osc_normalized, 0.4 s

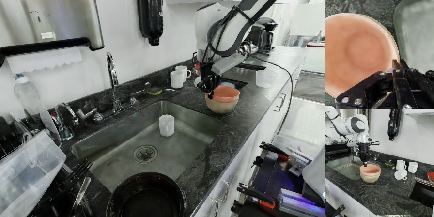R 443 -77 241, -7 -18 -98, 27 95 -19, 4. Camera 152 579 570, 57 -66 -49, -76 -64 -3

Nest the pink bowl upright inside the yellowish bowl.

[0.001, 0.005, -0.005, 0.003, -0.001, 0.000, 1.00]
